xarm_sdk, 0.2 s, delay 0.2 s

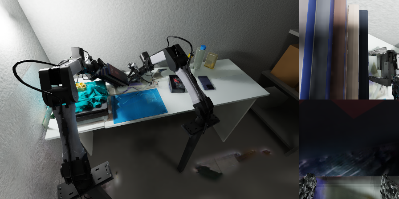R 540 -111 16, 20 85 -50, 97 -24 -1, 70. L 553 63 135, 44 -66 -61, -15 -72 68, 94. Camera -275 158 669, 62 -33 -72, -47 -88 0
right.set_servo_cartesian([540.3, -111.2, 15.7, -178.7, -60.3, 75.1])
right.set_gripper_position(629)
left.set_servo_cartesian([553.3, 63.2, 135.5, 132.0, -24.6, 13.4])
left.set_gripper_position(847)

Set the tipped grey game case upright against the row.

right.set_servo_cartesian([538.2, -110.4, 17.7, -178.0, -60.2, 74.7])
right.set_gripper_position(632)
left.set_servo_cartesian([548.1, 45.6, 149.9, 138.4, -30.4, 12.5])
left.set_gripper_position(850)
